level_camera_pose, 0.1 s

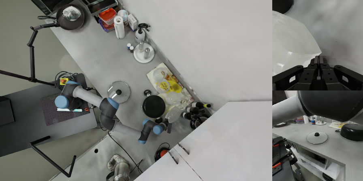R 346 1450 -201, 52 85 9, -14 18 -97, 1. Camera 1473, 1 100 10, 100 -1 0
R586862200552585509486518403001

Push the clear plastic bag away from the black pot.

R586861201550586509487518402000
